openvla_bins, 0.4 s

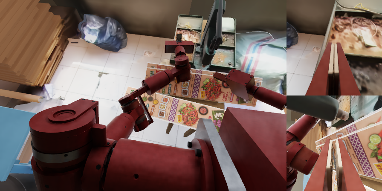R 321 -85 637, -52 -46 72, 60 40 69, 2. L 197 -313 850, 12 -58 81, 99 5 -11, 0. Camera 1387, -8 -38 -92

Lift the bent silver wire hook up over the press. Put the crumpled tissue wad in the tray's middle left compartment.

128 128 128 128 128 128 0 124 130 140 129 127 128 0
